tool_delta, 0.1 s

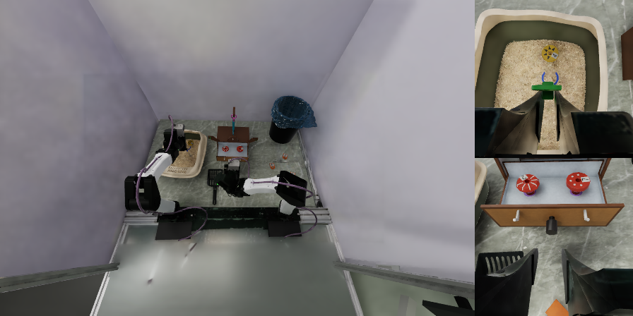R 3 837 421, 1 29 96, 100 1 -1, 35. L -300 805 566, 0 56 83, 100 -1 0, 13. Camera 957, 4 86 50, 100 -4 0

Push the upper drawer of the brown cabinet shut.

R498501501500500499499 L489497518500506502487
